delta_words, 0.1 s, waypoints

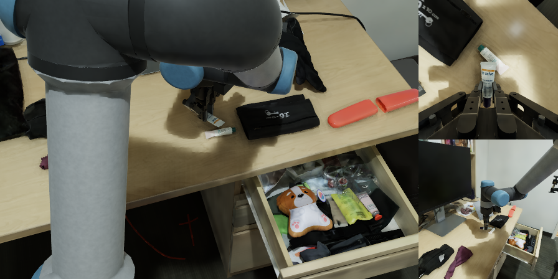R -8 813 742, 0 100 -1, -59 -1 -81, 14. Camera 851, 0 78 63, 100 0 0

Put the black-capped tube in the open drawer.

R right 60 up 60 near 40 tipaway 0 close 14
